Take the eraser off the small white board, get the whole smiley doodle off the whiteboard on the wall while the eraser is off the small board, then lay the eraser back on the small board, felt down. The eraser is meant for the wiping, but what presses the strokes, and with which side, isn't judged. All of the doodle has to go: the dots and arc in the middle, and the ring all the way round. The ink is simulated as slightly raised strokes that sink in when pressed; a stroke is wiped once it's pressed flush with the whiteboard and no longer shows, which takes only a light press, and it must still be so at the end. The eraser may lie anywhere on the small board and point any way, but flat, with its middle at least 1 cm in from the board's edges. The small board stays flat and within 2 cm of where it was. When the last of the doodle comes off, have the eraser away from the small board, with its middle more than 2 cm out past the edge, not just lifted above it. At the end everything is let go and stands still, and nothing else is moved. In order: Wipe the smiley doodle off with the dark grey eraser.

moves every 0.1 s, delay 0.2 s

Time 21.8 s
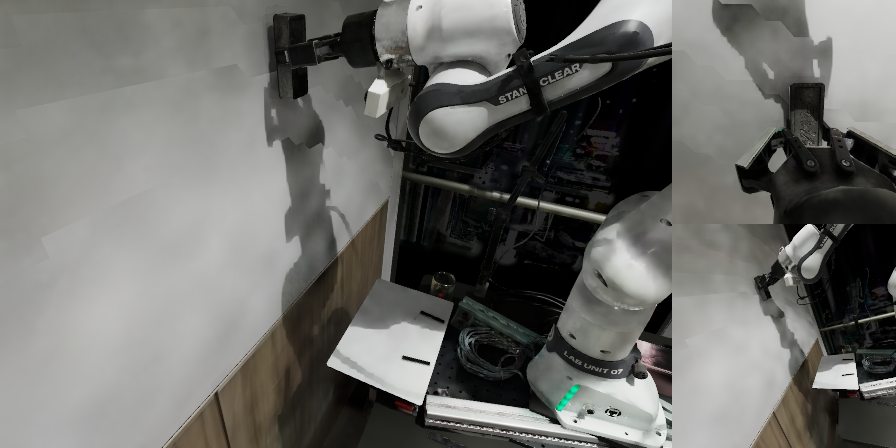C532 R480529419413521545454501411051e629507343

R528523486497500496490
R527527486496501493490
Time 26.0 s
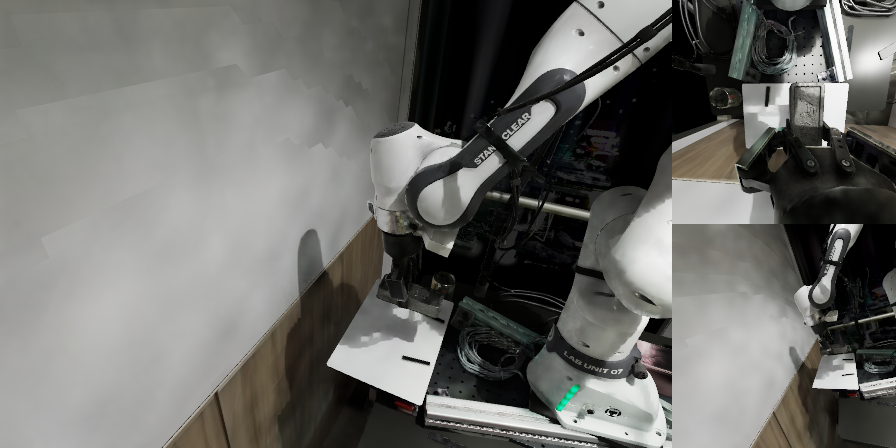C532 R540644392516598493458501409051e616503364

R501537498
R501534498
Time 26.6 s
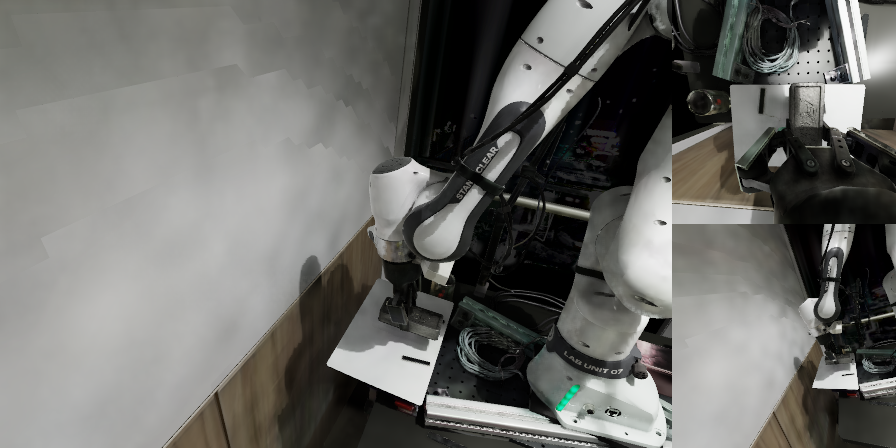C532 R542658391518598492458500409051e603504369

R498515501
R498514501
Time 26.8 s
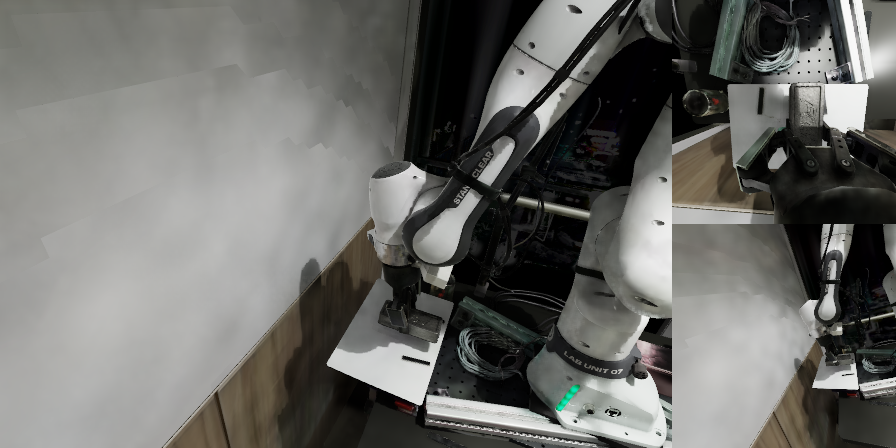C532 R542659391518598492458500409051e601505369

R498513501
R498512501
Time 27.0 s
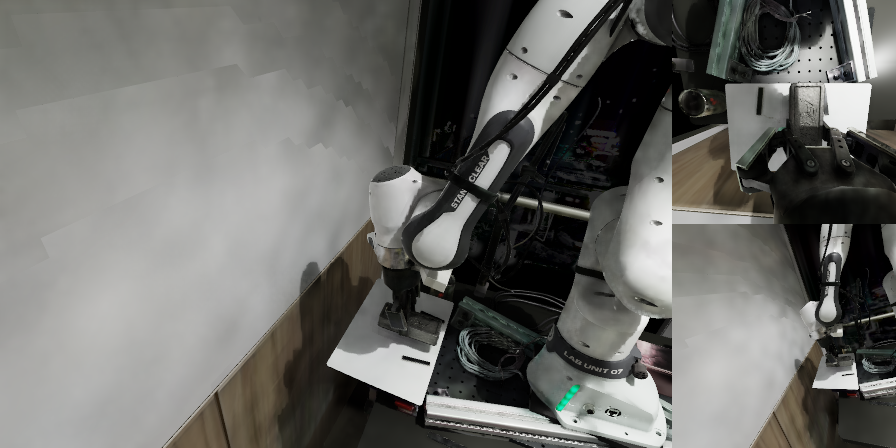C532 R541662391518598492458500409051e599505370

R498512501
R498509501
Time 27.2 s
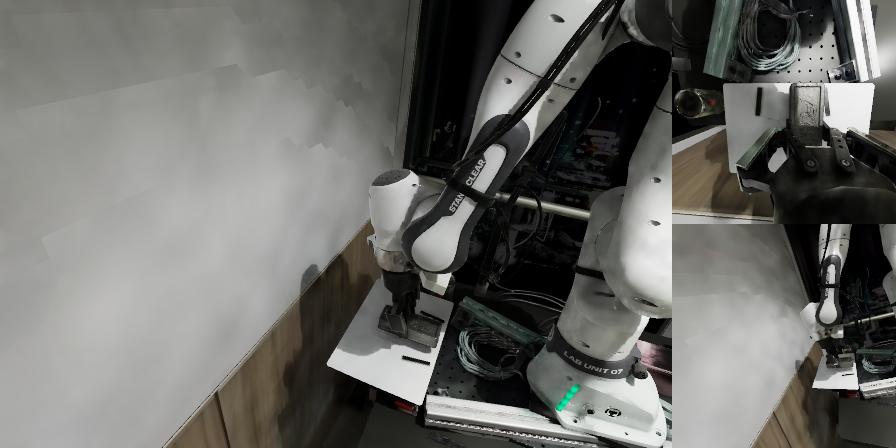C532 R542663391518598492458500409051e598506371

R498506501
R497504501
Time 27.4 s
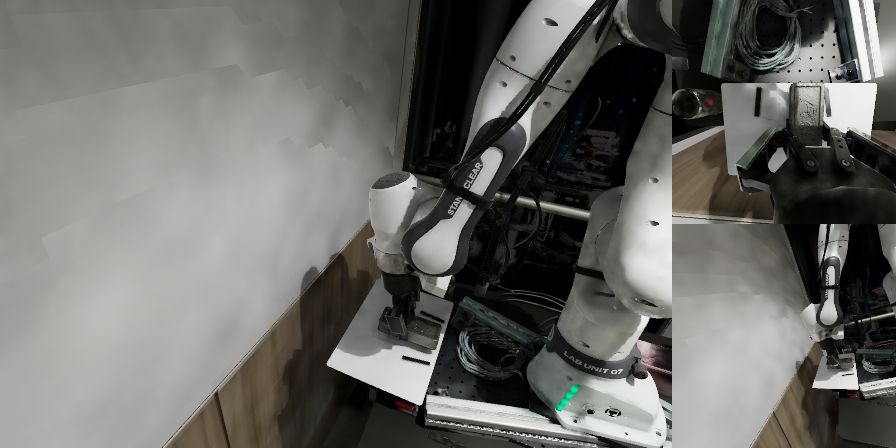C532 R542664391518598492458500409051e596506371

R497502501
R497502501
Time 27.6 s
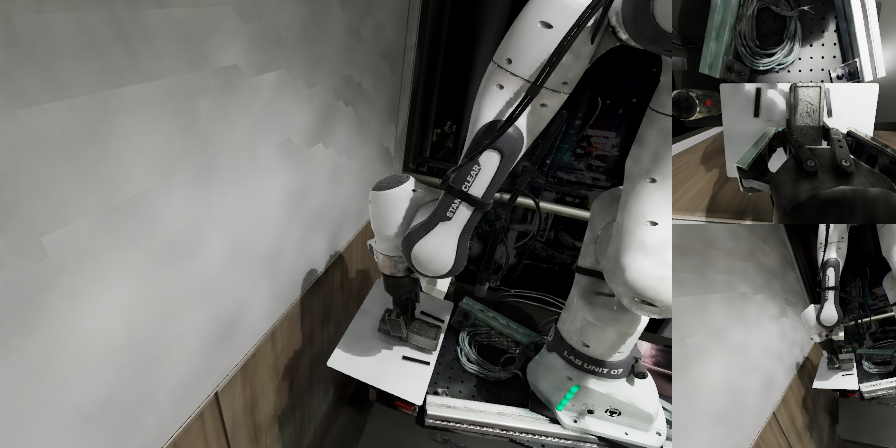C532 R542665391518598492458500409051e595506372

R497502501
R497502501
R497501501
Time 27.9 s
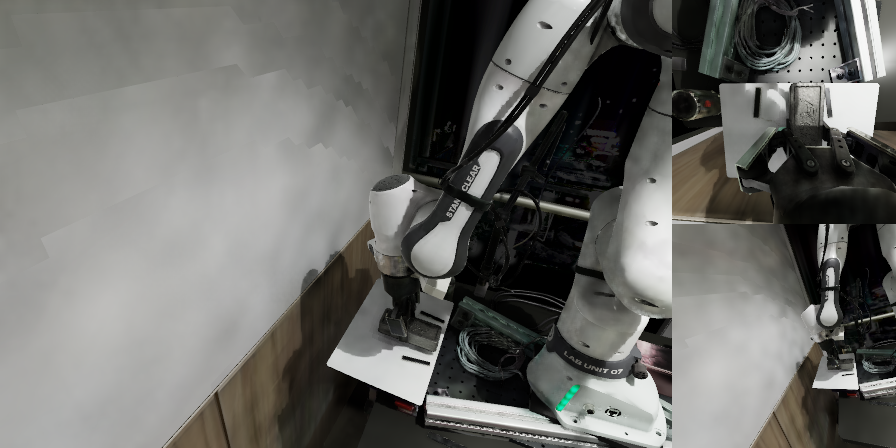C532 R542665391518598492458500409051e595506372

R497501501
R498500501
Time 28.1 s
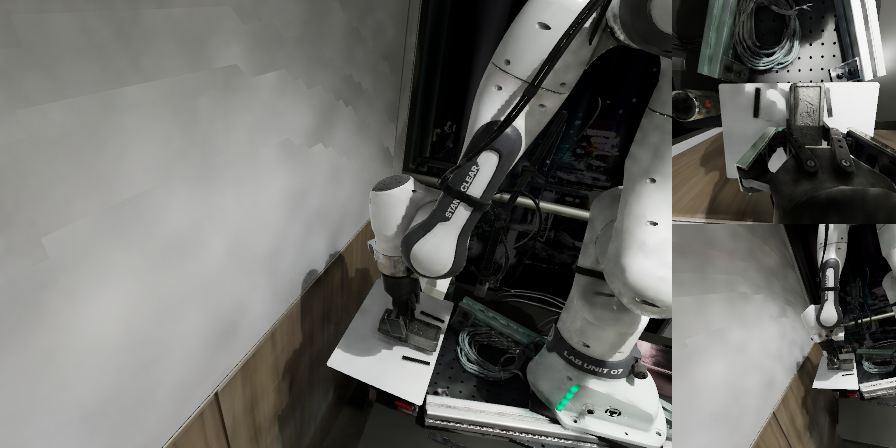C532 R542666391518598491457500410051e595506372

hold
hold
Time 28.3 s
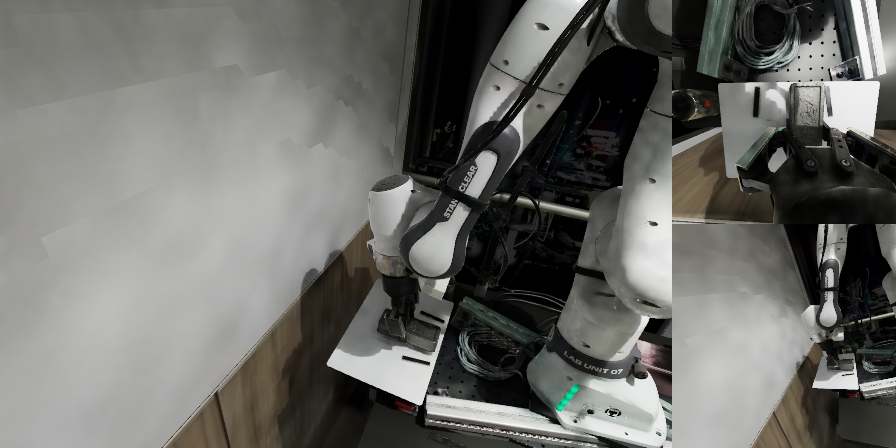C532 R541666391518598491457500410051e594507372

hold
hold
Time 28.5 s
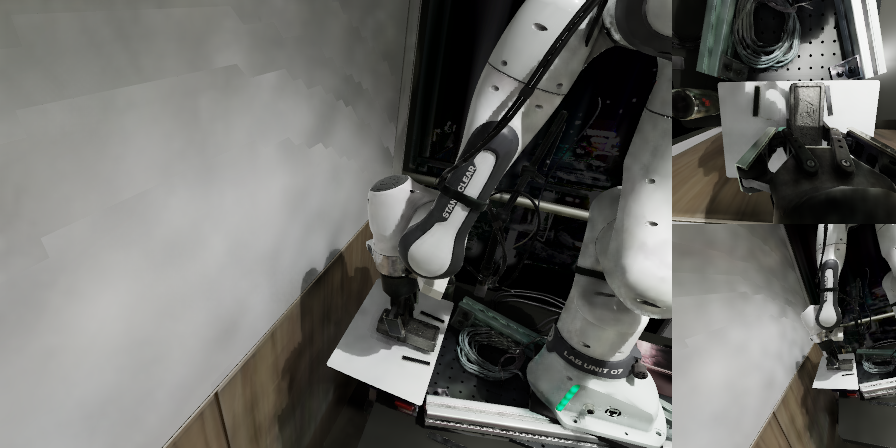C532 R541666391518598491457500410051e594507372

R501502500
R501505500
R500506500
R500509500
R499510500
R499509500
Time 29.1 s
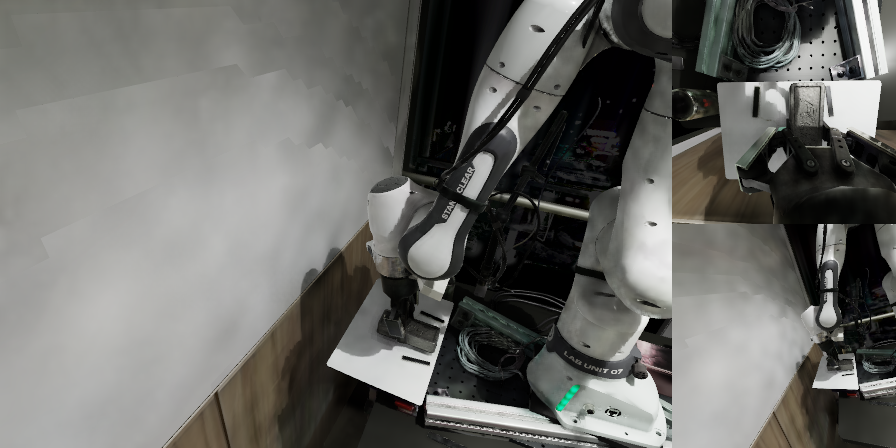C532 R541667391518598491457500410051e593507372

R499509500
R499510500
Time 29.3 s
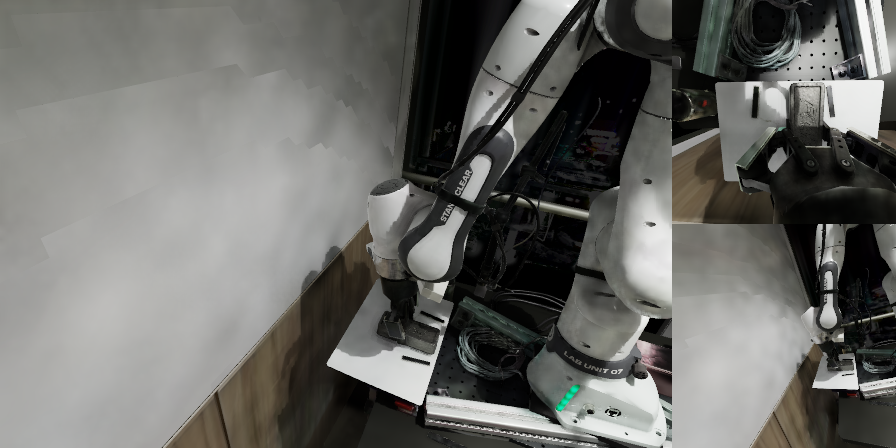C532 R541668391518598491457500410051e591507373

R499508500
R500500500
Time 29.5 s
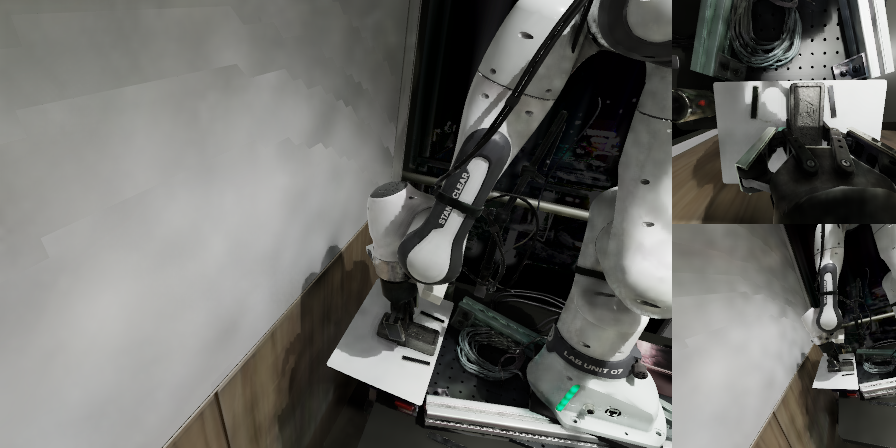C532 R541669391518598491457500410051e590508373

hold
hold
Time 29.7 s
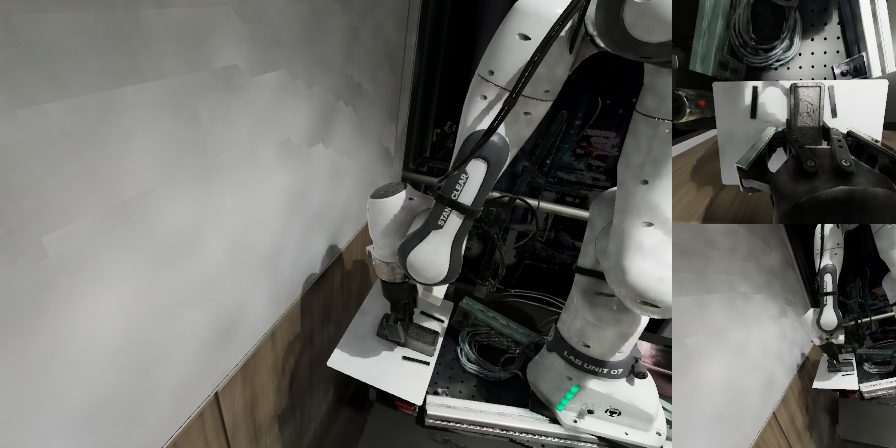C532 R541670391518598491457500410051e590508373

hold
R500500500500500500520
R500500500500500500520
R500500500500500500520
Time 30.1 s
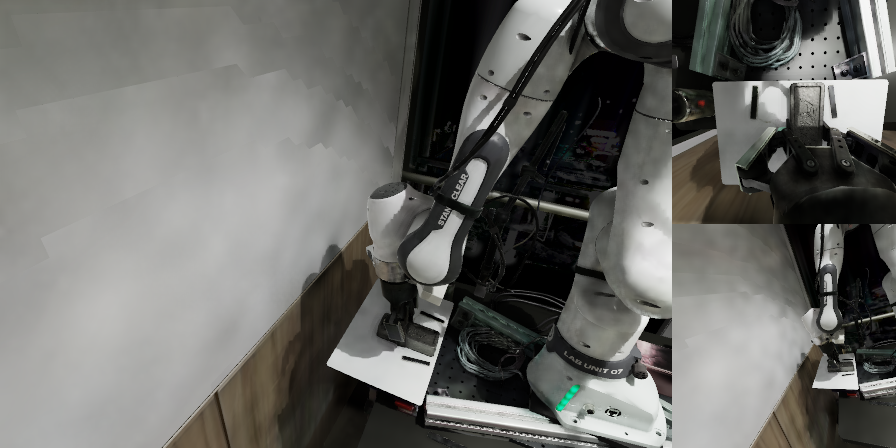C532 R541670391518598491457500410051e590508373

R500500500500500500513
hold
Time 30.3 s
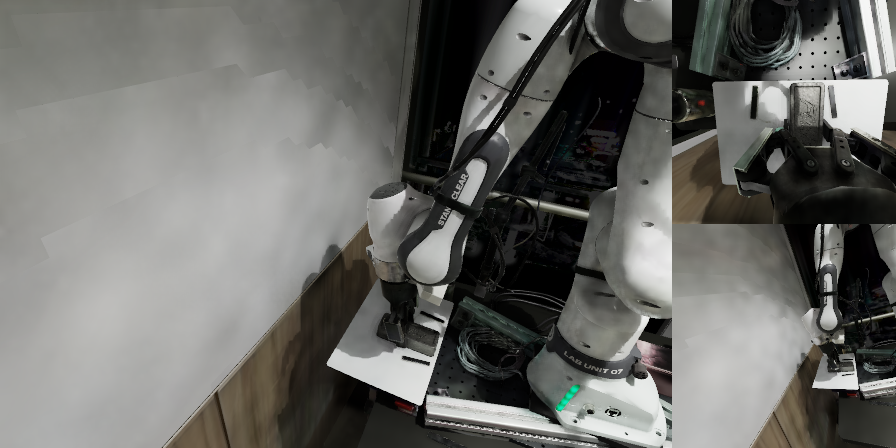C532 R541670391518598491457500410063e590508373

hold
hold
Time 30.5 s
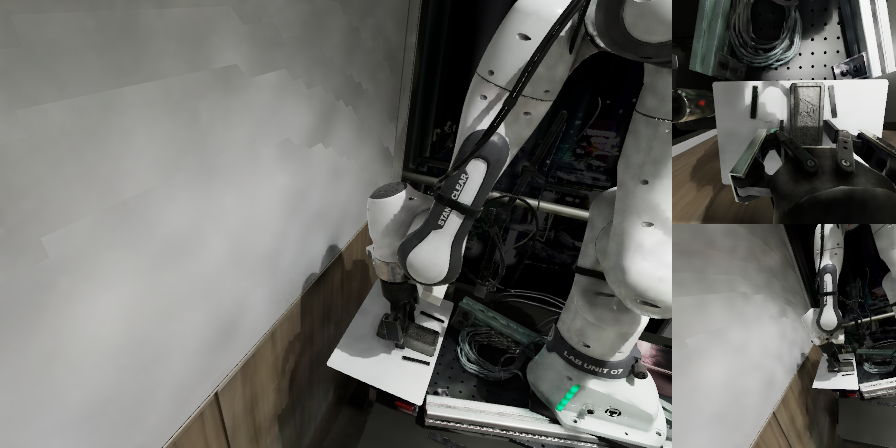C532 R541669391518598491457500410071e590508373

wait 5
R496479502500500500509
R493458504500500500509
R491439505500500500515
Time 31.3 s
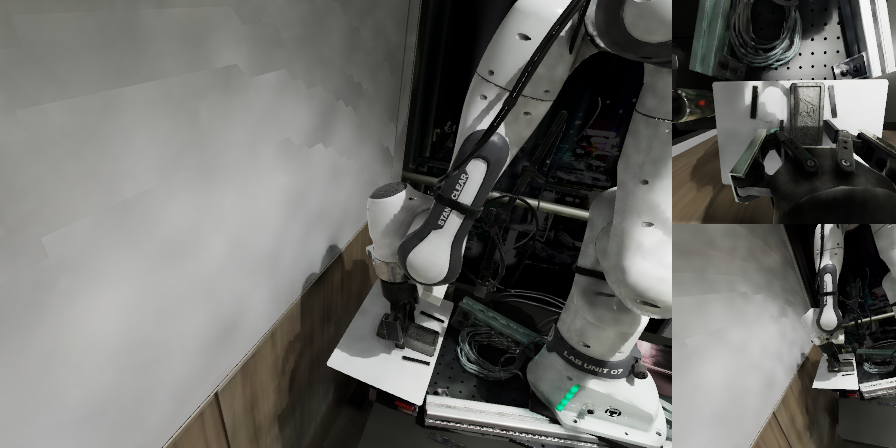C532 R541669391518598491457500410072e590508373

R490425506500500500508
R496440504500500500507
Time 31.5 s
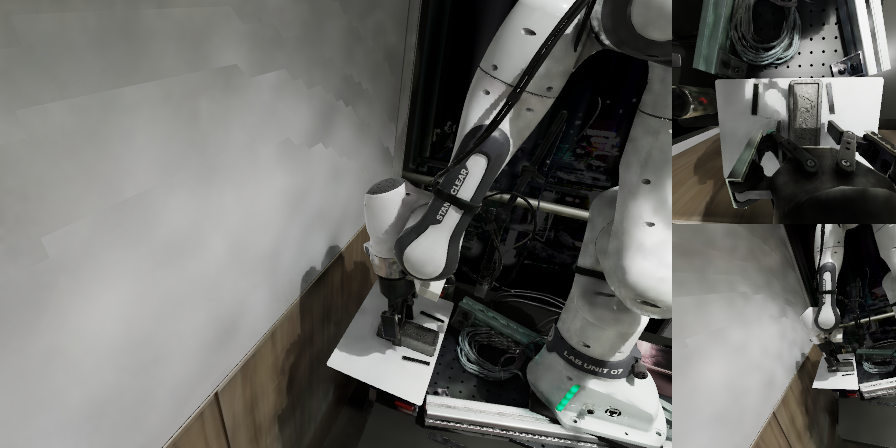C532 R540668391518598491457500410080e591508373

R502460502
R507480500
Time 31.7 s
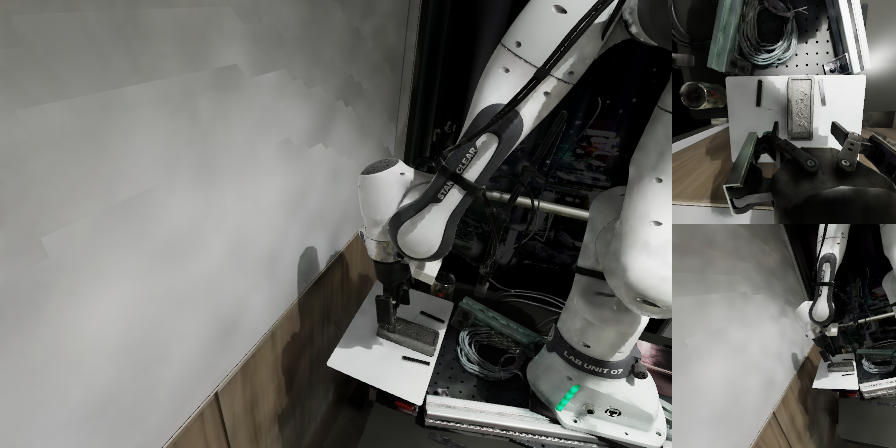C532 R536656392518598491457499410089e600505370

R509493499
R510497499
